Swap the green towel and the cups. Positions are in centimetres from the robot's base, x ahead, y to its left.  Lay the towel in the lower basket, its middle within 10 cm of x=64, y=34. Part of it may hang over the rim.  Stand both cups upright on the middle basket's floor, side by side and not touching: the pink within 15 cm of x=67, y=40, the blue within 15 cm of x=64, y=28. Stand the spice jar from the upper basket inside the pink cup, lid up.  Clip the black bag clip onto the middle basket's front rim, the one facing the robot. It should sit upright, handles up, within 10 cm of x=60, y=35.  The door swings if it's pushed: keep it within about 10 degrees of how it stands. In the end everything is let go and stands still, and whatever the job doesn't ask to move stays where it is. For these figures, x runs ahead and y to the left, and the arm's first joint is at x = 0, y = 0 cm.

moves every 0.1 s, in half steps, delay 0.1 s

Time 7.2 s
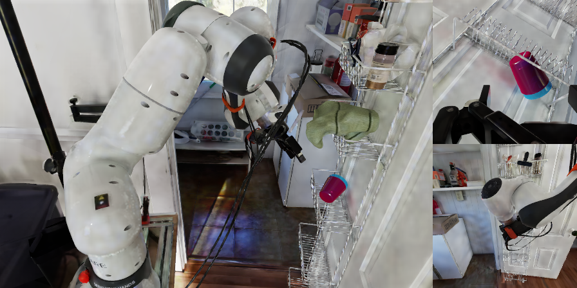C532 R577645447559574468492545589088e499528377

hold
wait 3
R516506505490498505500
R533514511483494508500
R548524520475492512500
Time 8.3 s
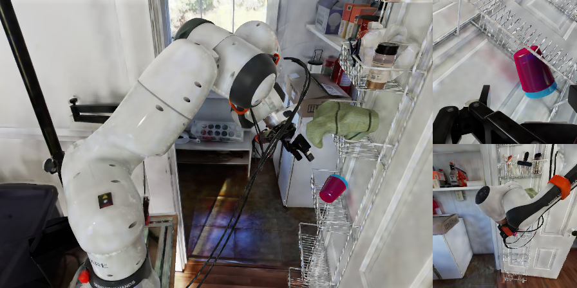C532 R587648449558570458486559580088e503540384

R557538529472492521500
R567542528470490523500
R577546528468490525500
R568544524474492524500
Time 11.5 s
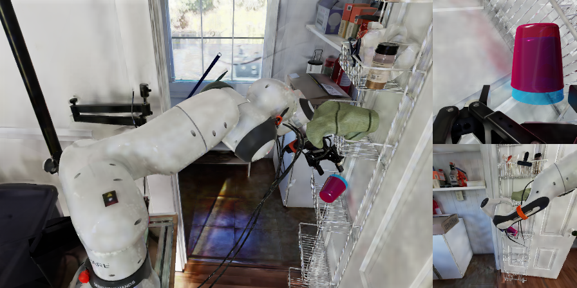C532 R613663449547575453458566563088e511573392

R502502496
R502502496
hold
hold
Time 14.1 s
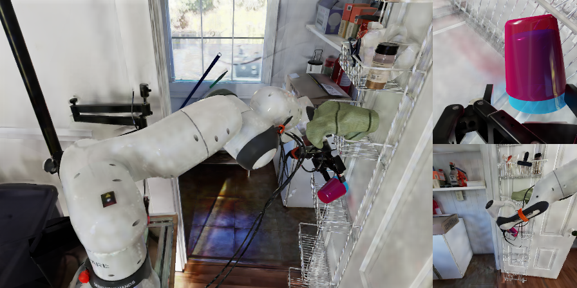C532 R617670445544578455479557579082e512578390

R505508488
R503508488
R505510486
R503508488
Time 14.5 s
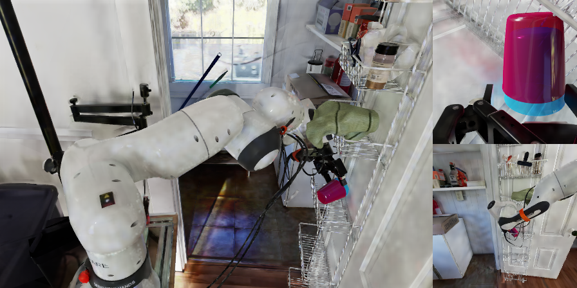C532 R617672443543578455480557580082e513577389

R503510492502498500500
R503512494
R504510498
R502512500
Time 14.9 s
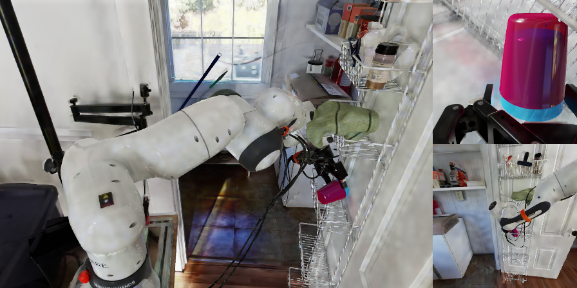C532 R617674441543579456480556580082e514577388

R502514502500496500500
R502516502
R504520502
R504522502502496500500
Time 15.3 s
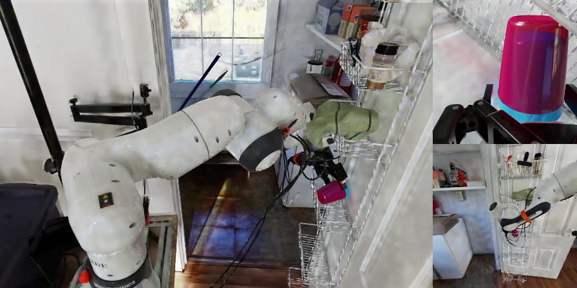C532 R617675441543579456479556580082e514577387

R506524503
R506520503
R506516503
R504514506
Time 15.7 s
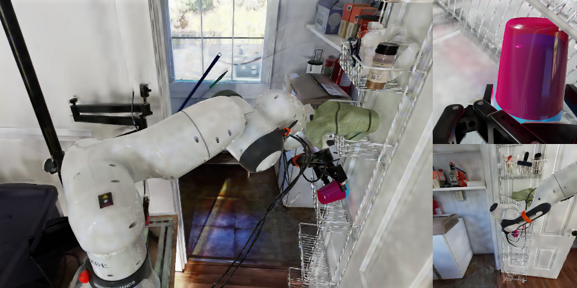C532 R617676441543579456478556580082e514577387

R504512506
R504512506
R504512506
R504510504
R506506503
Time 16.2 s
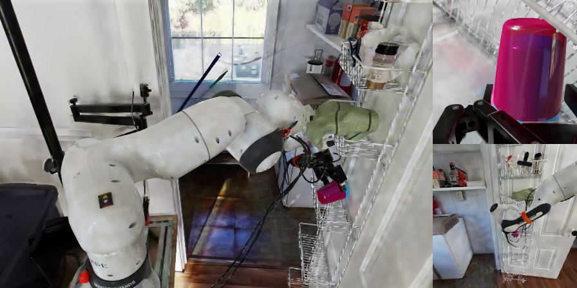C532 R617677441543579457478555580082e514578387

R506504503
R504502504
R504502504
R502500504
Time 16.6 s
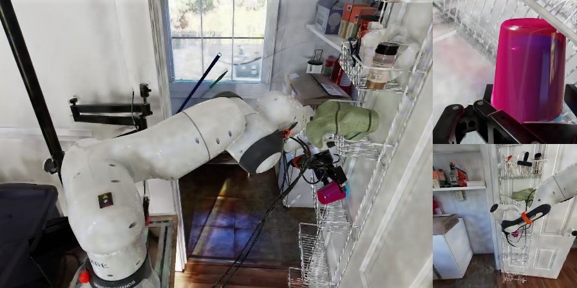C532 R617678441543580457478555580082e514578387

R502500504
R500498504
R500496504
R498496504
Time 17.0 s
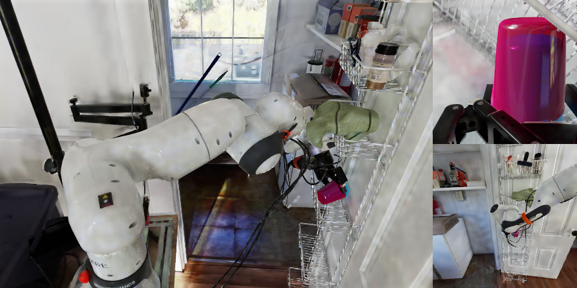C532 R618678441543579457478555581082e514579387

R498496504
R498496504
R498496504498498502460
R498496504498498502460
R498498502498500502460
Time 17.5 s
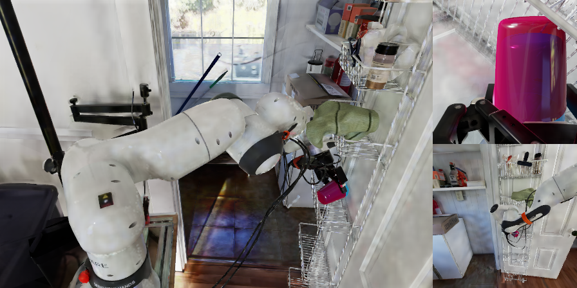C532 R618678441544579458478555580077e514579387

R496500500498500502460
R496500500500500502460
R496500500500500502460
R496500500
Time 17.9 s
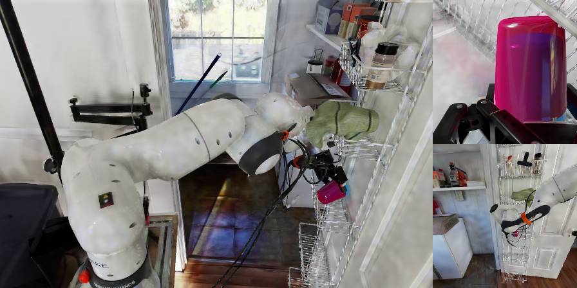C532 R618677441544579457477556580077e514579388

R496500500
R494484501494498495490
R494468503487496487490
R492454503482494479490
R490442503478494476490
R486436505479494472490
R484436503483496469490
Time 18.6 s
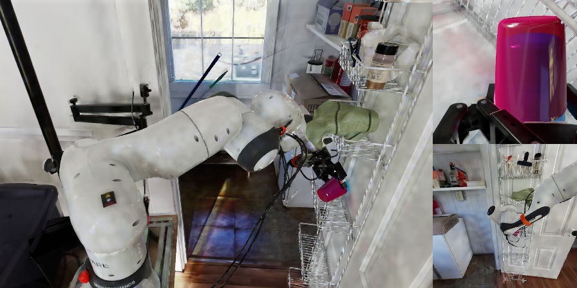C532 R618672442552571452479565573077e512578390

R484438501485496467490
R484440495485498467490
R483440491487500467490
R483440487491502467490
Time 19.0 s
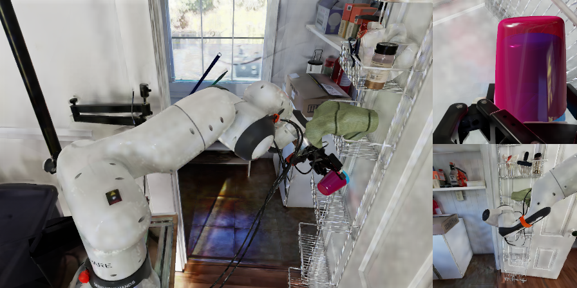C532 R617665446563559449487572568077e509574394

R484438481493502464490
R487436471493504464490
R485426467494506456490
R481416467498508450490
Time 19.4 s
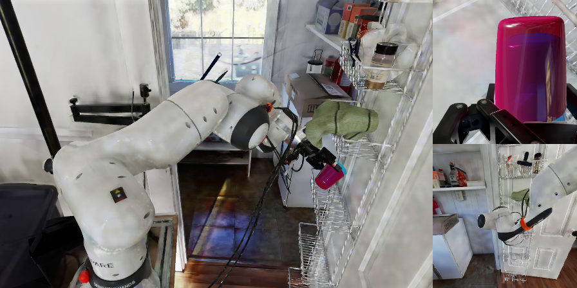C532 R615659449572547449499575566077e505570398

R468414475503506446490
R458418480507506445490
R442428483511504447490
R434438484516504448490
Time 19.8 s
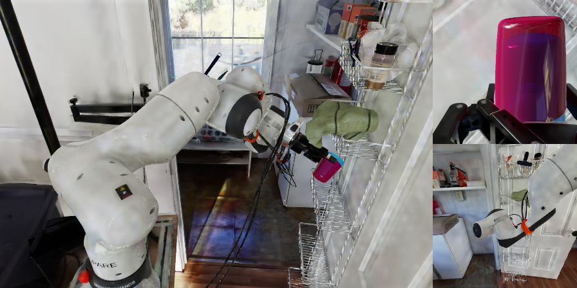C532 R610650452581529449518570569077e500566401

R427446486520502448490
R423452487522502450490
R423452487522500450490
R425450486522500450490
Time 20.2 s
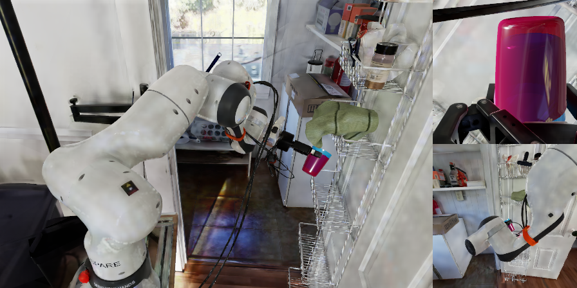C532 R598645456586514451534556576077e493564406

R433440488522502452490
R441432487522502454490
R455412488522504456490
R465394487522506458490
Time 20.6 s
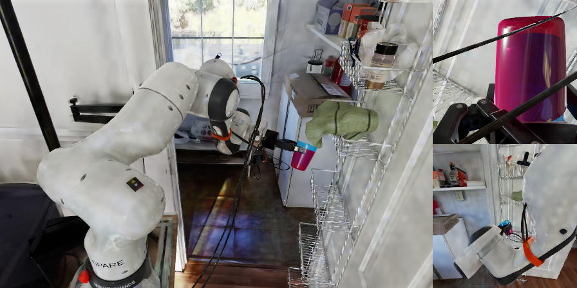C532 R586639460587501451545538581077e486562410

R481368484521506462490
R492348483521508466490
R500334482521510468490
R502330482522510470490
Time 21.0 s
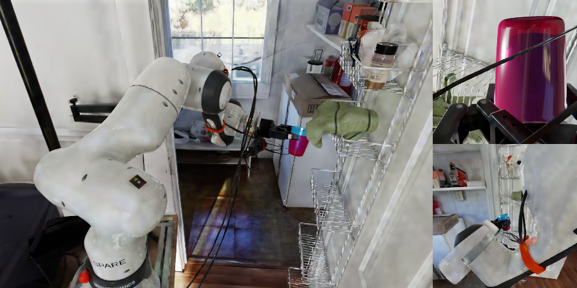C532 R582620463585491448552521583077e482558411

R502332480520510472490
R502336480520510474490
R508340475516510479490
R514342473513508485490
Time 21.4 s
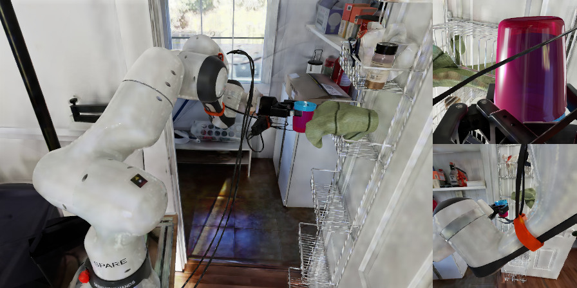C532 R582596465582486444557505582077e479550409

R523342468507508491490
R529340463504508498490
R525382464500506500490
R519430466
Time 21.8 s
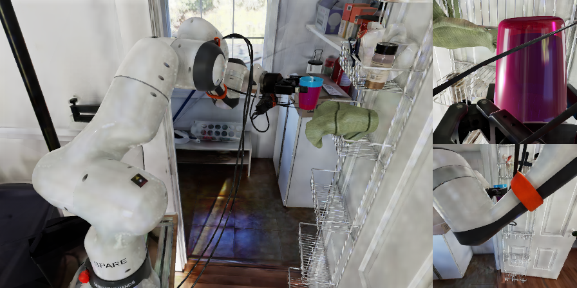C532 R584574465580487441559498581077e478543406

R515472469
R516498471494502503490
R516502473494502503490
R516500473494502503490
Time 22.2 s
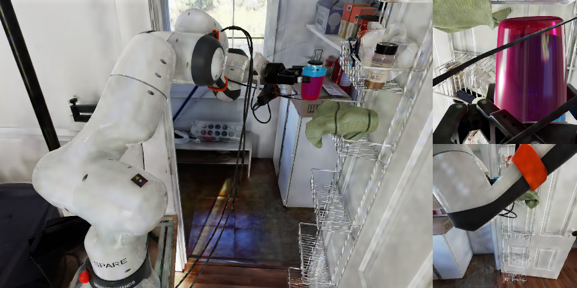C532 R584571464580487441559498580077e478541405

R514498475
R510494481
R505492490
R500492498
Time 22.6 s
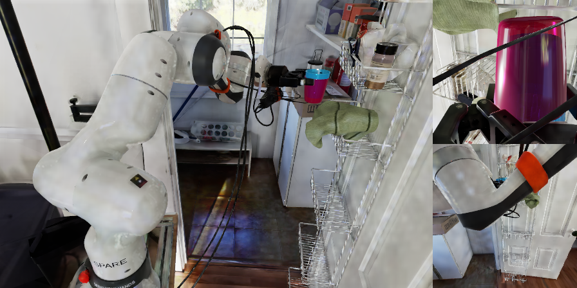C532 R586571460578486439561500579077e478540404

R498494504
R499498506
R499502506
R499504506
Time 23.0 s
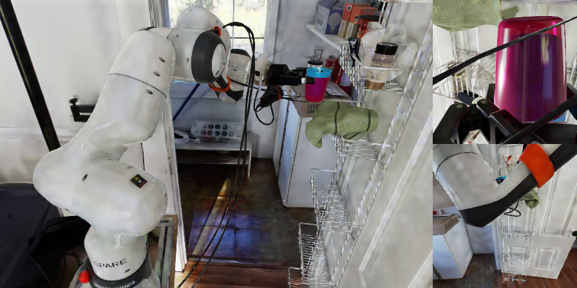C532 R586570460579487440560501580077e478538403

R498504504
R498502504
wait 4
R530500493502504502490
R559498487504506504490
R573498486504506504490
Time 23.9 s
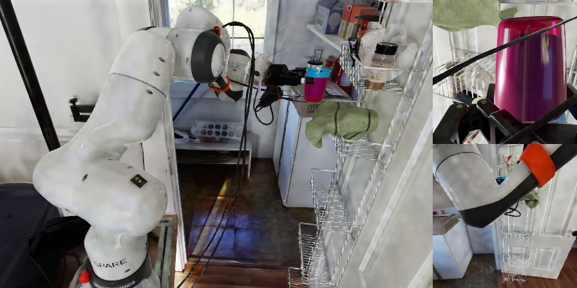C532 R587570460579487441560501580077e479539403

R591500482506508505490
R599504481507510507490
R587506486507510507490
R587510488507510507490
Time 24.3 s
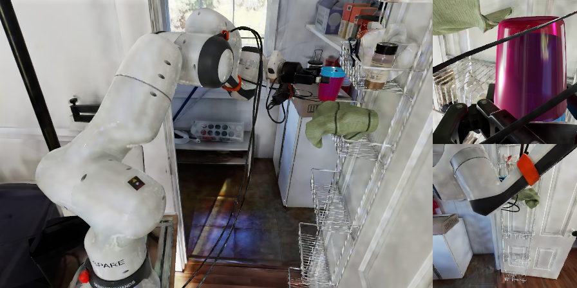C532 R600569456578491438562500578077e484542402

R589514488509510507490
R572516492507510507490
R554538495509508509490
R536562499511506511490
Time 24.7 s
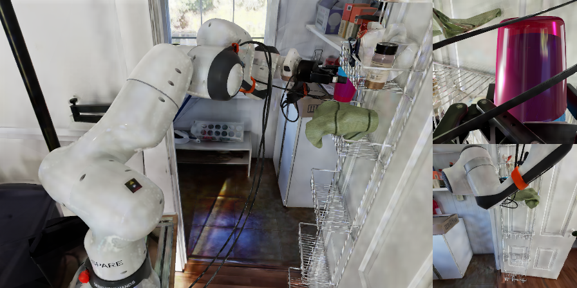C532 R610569454576494436564501576077e489549403

R520576502513506515490
R512578501513504515490
R510562501511504513490
R510554497513504513490
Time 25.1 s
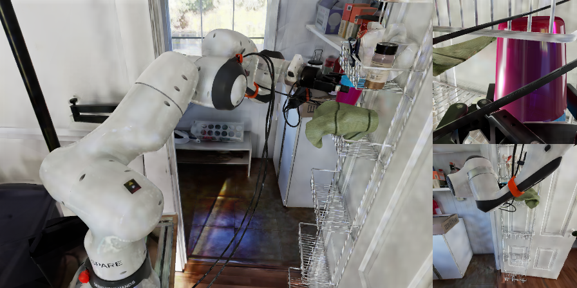C532 R612578454576500435565501576077e491554404

R511548493513504513490
R511546491515502513490
R509536493513502511490
R507534491513502511490
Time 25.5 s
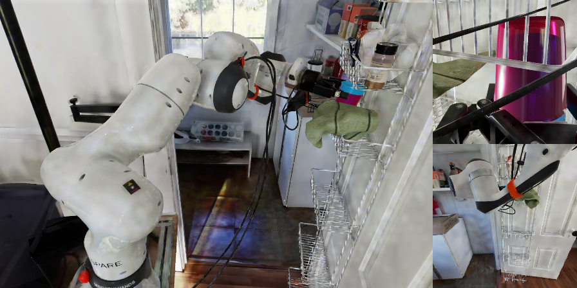C532 R614583454576506435565502576077e492555403

R503532492513502509490
R503534492513502511490
R503534490513502509490
R503532488513502509490
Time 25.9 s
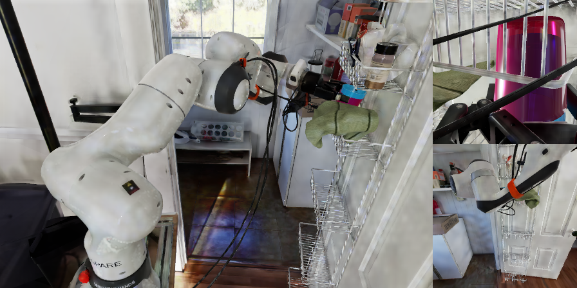C532 R614585454576510435565502576077e493555403

R501526488511502507490
R499522490510502505490
R497518490508502505490
R495516490508502505490
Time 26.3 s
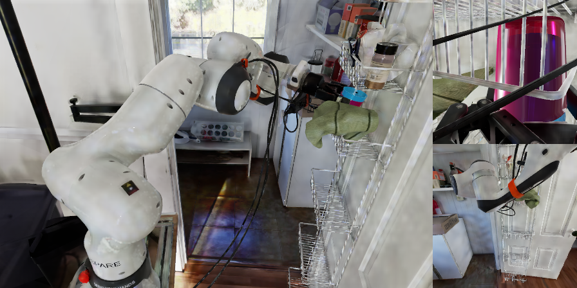C532 R615587453576512436564502576077e494555403

R495514490508504503490
R495514490508504503490
R495510492506502501490
R497506494
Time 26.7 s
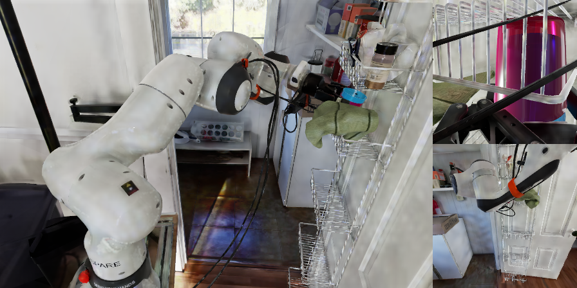C532 R615588453575514435565501576077e494555402

R498506496
R498504496
R500504498
R500504500
